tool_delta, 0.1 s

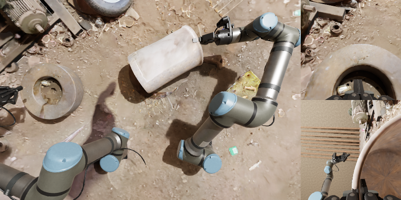R 196 842 243, -99 0 -10, 0 100 0, 7. L -722 802 -4, 35 81 46, 81 -2 -58, 0. Camera 1110, -4 100 -8, 100 4 0

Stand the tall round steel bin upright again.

R497492506498500499493 L500500500500500500501
